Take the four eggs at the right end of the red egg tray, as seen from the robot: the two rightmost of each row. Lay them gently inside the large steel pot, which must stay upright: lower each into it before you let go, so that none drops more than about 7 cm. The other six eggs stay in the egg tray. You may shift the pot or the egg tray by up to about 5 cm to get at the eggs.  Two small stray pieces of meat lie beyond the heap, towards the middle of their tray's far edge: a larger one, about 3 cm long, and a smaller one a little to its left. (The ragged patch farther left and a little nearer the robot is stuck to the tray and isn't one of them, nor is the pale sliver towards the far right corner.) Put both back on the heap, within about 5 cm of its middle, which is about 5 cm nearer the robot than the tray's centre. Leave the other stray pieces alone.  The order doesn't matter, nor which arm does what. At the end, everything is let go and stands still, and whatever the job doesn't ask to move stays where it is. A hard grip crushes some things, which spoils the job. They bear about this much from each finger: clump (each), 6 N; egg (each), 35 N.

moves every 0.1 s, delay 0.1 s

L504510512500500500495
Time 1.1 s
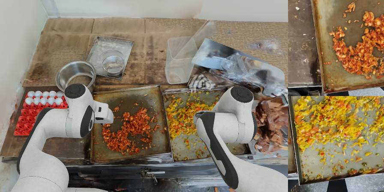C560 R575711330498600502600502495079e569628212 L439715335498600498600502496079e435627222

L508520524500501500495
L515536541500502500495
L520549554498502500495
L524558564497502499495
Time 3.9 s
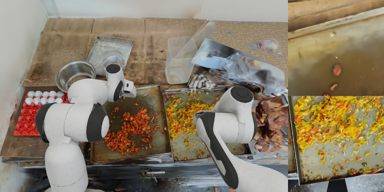C560 R575711330498600502600502495078e569628212 L462768396500600499599500486028e444642308

hold
hold
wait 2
L501511504501510500500
L502524508501519500500
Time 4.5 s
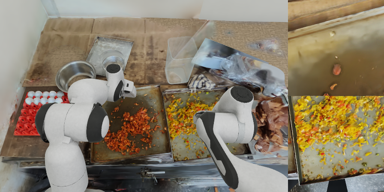C560 R575711330498600502600502495078e569628212 L462768396500600499599500485028e444643309

L502537511501526500500
L501547514501529499500
L499548513501521498500
L499545512502514498500
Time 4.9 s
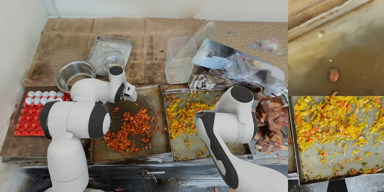C560 R575711330498600502600502495078e569628212 L463777397498600497593501462028e444648314

L499535511502508498500
L500527509503505498500
L500516509503504498500
L499509508503503498500
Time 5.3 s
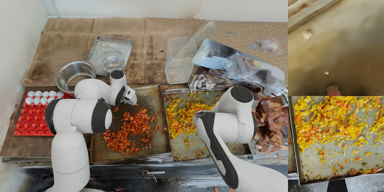C560 R575711330498600502600502495078e569628212 L463785398498600497591500458028e444653318

L499505507503503498500
L498503506503503498500
L498503505503503498500
L498504505503503498500
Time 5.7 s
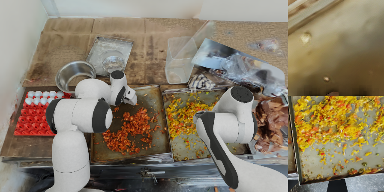C560 R575711330498600502600502495078e569628212 L463786398498600497591500458028e444655319

L498504503502502498500
L499503502
hold
hold
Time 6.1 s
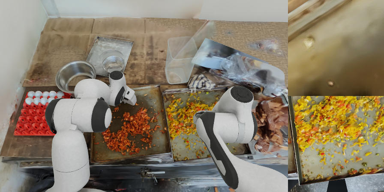C560 R575711330498600502600502495078e569628212 L462787400500600499590500456028e443655320

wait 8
L501503500
L501505500
L501505499
L501505500
L501505499
L501505499
L501505500
L501505499
L501505499
L501505499
L501505499
L501505499
L501505499
L501505499
L501505499
L501502499500500500495
L501500499500500500495
L501500499500500500495
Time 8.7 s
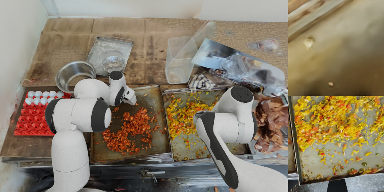C560 R575711330498600502600502495078e569628212 L463787400500600499590500456023e443655320

L498500499500499500495
L499500499500500500495
L499500499500500501495
L498500498500500501496
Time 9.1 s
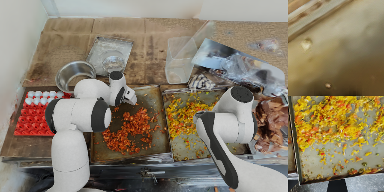C560 R575711330498600502600502495078e569628212 L463787400501600500590499456013e443655320

L499500498499500501495
L499491498
L498483498
L500469492
L502455485
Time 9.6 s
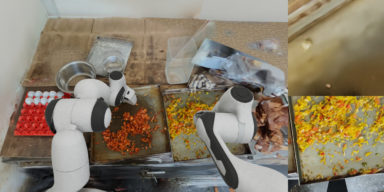C560 R575711330498600502600502495078e569628212 L463787400501600500590499456011e443655319

L506449469
L509448451
L507459454
L503470462497499502500
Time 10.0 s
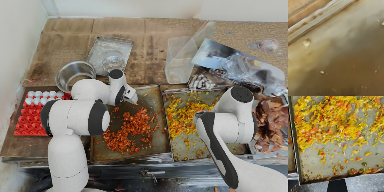C560 R575711330498600502600502495078e569628212 L465777395501600501589499455011e443648314

L500480474498498502500
L499486482498498502500
L499488487498498501500
L500489489498498501500
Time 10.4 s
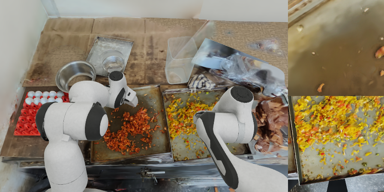C560 R575711330498600502600502495078e569628212 L465774391501600501589499455011e443644310

L500489491
L500491493
L501494495
L500497498
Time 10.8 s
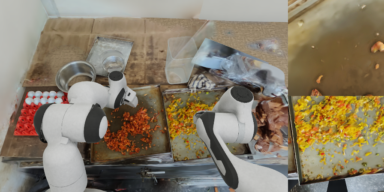C560 R575711330498600502600502495078e569628212 L465772389500600500590499456011e443642308

hold
L499502501
L499503502
L500503502
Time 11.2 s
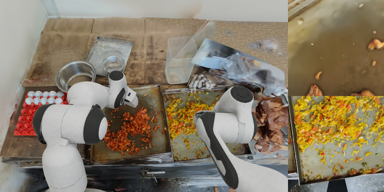C560 R575711330498600502600502495078e569628212 L465771388500600499590499456011e443641307

L500503502
L500503502
L500503502
L500503502
L500503502
L500502502
L500501503
L500501503
L500500503
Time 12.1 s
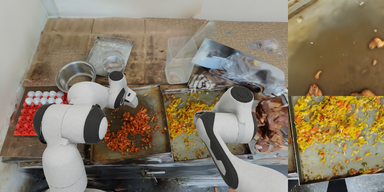C560 R575711330498600502600502495078e569628212 L465771388500600499590499456011e443641307

L500500503
L500500503
hold
hold
hold
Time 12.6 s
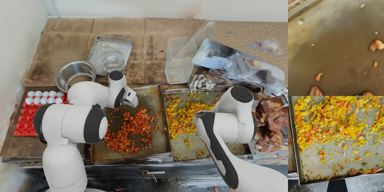C560 R575711330498600502600502495078e569628212 L465771389500600499590499456011e443641307

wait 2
L505499481
L510499462
L517498435
L523494414
L523500407
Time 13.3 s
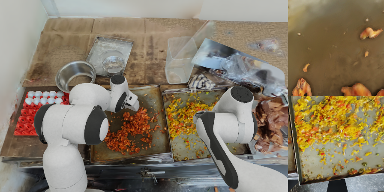C560 R575711330498600502600502495078e569628212 L469774378500600497589499455011e445639305

L520507407
L511517430503498501500
L504525453503499501500
L499518475
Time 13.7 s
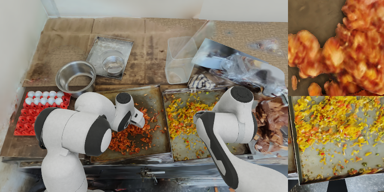C560 R575711330498600502600502495078e569628212 L475778358500600497590499456011e448636299

L497510488
L498504494
L499500496
L500499496
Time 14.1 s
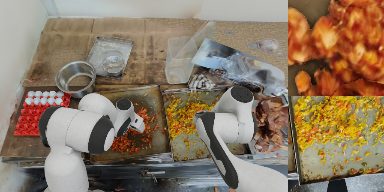C560 R575711330498600502600502495078e569628212 L474782355500600498590499456011e450637301

L500499495
L500499495
L499499495
L499499497
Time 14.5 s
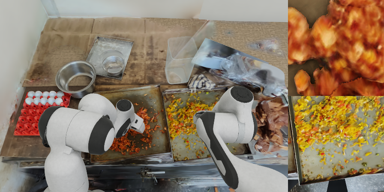C560 R575711330498600502600502495078e569628212 L474782354500600499590500456011e450637301

L499498499
L499498500
L500497500
L500497500
L500498500
hold
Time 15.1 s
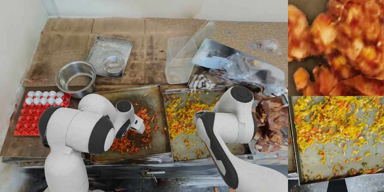C560 R575711330498600502600502495078e569628212 L474782354500600500590500456011e450637300

hold
hold
hold
L500500500499500500520
L500500500499500500520
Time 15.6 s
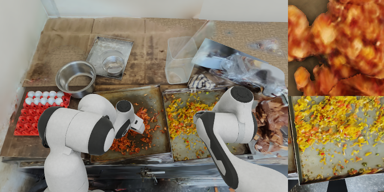C560 R575711330498600502600502495078e569628212 L474782353500600500590500456016e450637300

L500500500499500500514
hold
hold
hold
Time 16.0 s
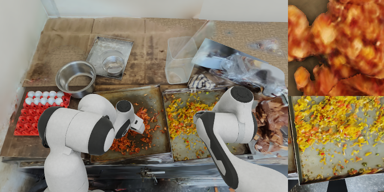C560 R575711330498600502600502495078e569628212 L474782353500600500590500456030e449637300

hold
hold
L501484504500496500500
L503468509500492500500
L506460518500478499500
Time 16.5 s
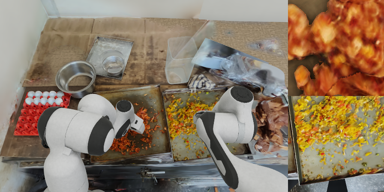C560 R575711330498600502600502495078e569628212 L474780354499600499591500458030e449635298

L509458526500467499500
L512468531500459499500
L514479533500456499500
L516492534500455500500
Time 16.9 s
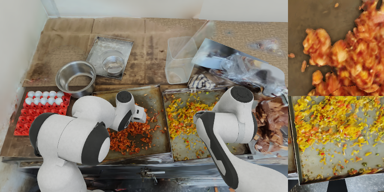C560 R575711330498600502600502495078e569628212 L476768361500600500600500492030e448632293

L516500534499454500500
L516506536499453500500
L516510537499453500500
L516512539499453500500
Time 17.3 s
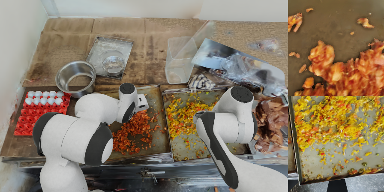C560 R575711330498600502600502495078e569628212 L480765369500600500593500537030e451633294

L516512540499453500500
L517512542499454500500
L517512544500454500500
L519512549500454500500
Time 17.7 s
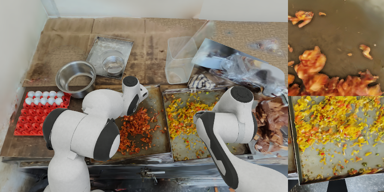C560 R575711330498600502600502495078e569628212 L484765378501600500570499571030e455636298

L521512554500454500500
L517512543499467500500
L512513530499481501500
L507513518500491501500
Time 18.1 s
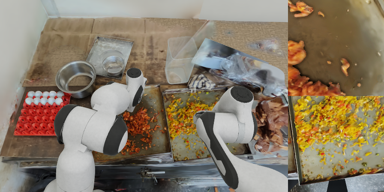C560 R575711330498600502600502495078e569628212 L489765390501600500536499593030e459641302

L504511511500495501500
L503509508500497501500
L503508507
L503507506
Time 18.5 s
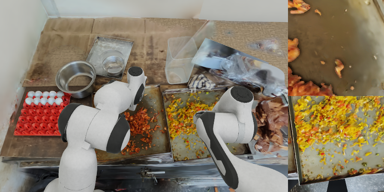C560 R575711330498600502600502495078e569628212 L490767391501600500533500595030e461643304

L502506505
L501504503
hold
hold
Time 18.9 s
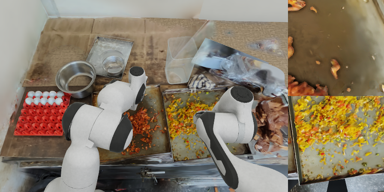C560 R575711330498600502600502495078e569628212 L491769393500600500532500595030e463645305

L499498499
L499498499
L500498498
L500498498
L500498498
L500498498
L500498498
L500498498
L495511499500501499500
L491523500500502499500
L489536501500503499500
L488546503501504499500
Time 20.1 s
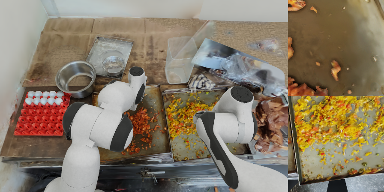C560 R575711330498600502600502495078e569628212 L490770392500600499531501595030e463646306

L491547505502504499500
L495545506502504498500
L499536507502503498500
L502528508502503498500
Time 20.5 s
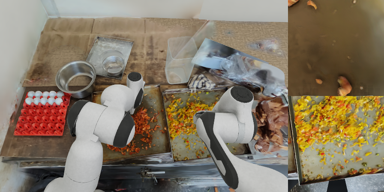C560 R575711330498600502600502495078e569628212 L486781391499600498533502594030e464651310

L502518509503502498500
L502512509503502498500
L501508509503502498500
L501507508503502498500
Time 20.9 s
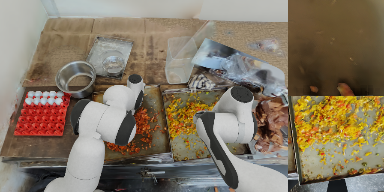C560 R575711330498600502600502495078e569628212 L487785391499600498533503594030e465654313

L501507508503502498500
L501507507502502498500
L500507506502502498500
L500506505
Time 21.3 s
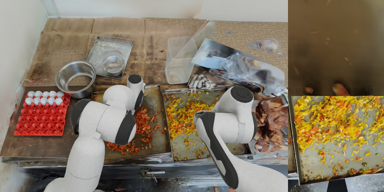C560 R575711330498600502600502495078e569628212 L487786392500600499534501594030e465654313

L500504503
L501502501
hold
hold
